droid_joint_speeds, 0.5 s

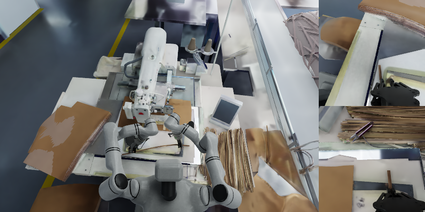R joints 87 108 -115 -51 -122 -109 326, 354 -82 29, 0 -24 -97, -100 -1 0, 7. L joints -73 -84 138 85 102 110 -352, 289 255 34, -10 43 -90, 97 24 1, 21. Camera -147 42 1201, 57 3 -82, 8 -100 1

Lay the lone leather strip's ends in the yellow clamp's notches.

[0.00, 0.04, -0.04, 0.05, -0.03, 0.04, -0.03, 1.00, 0.01, -0.05, 0.00, 0.01, -0.02, 0.03, -0.12, 0.66]
